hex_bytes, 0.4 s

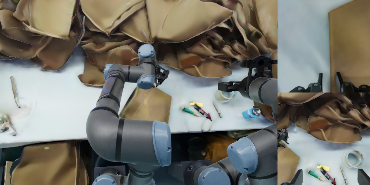R 379 694 256, -2 90 44, 100 -2 8, 88. L 125 1074 386, 21 97 -15, -57 0 -82, 26. Camera 1096, 3 95 30, 100 -3 0

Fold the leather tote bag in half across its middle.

8008008008008008000007FB8038168017F8804FF4
